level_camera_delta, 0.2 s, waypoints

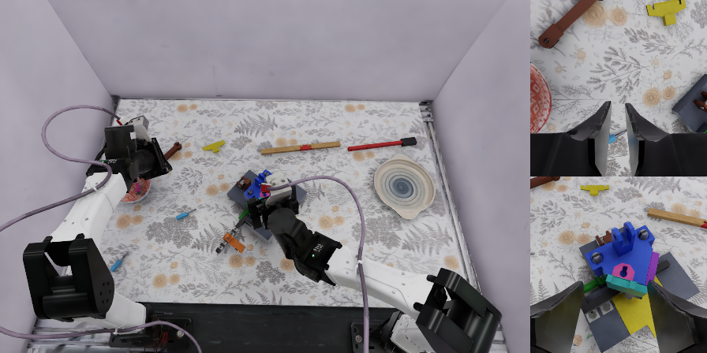R -2 747 318, -37 32 87, 92 1 38, 65. L -287 783 434, 14 76 64, 94 -30 15, 15. Camera 909, 0 89 46, 100 0 0

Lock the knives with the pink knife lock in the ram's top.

R520478520510486492499 L460516494484494520500
